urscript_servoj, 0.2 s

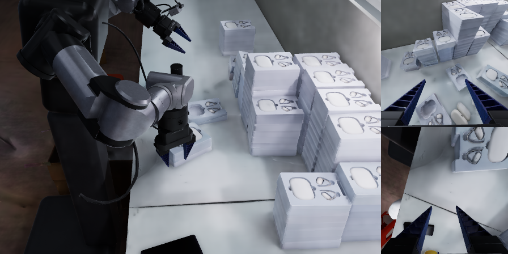R joints -56 -67 69 -123 -65 75 -136, 278 -203 121, -2 7 -100, 89 46 1, 63. L joints 24 35 27 -143 56 59 97, 343 312 269, 79 -23 -57, -28 -96 -1, 103. Camera 266 -1056 935, 5 78 -62, 100 -7 0
servoj([-0.9726, -1.1647, 1.1964, -2.1420, -1.1286, 1.3043, -2.3741]) # right
rq_move(101) # right
servoj([0.4244, 0.6147, 0.4694, -2.5000, 0.9737, 1.0347, 1.7016]) # left
rq_move(0) # left

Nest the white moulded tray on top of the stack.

servoj([-0.8668, -1.3492, 1.1324, -2.3156, -1.1023, 1.3015, -2.4105]) # right
rq_move(99) # right
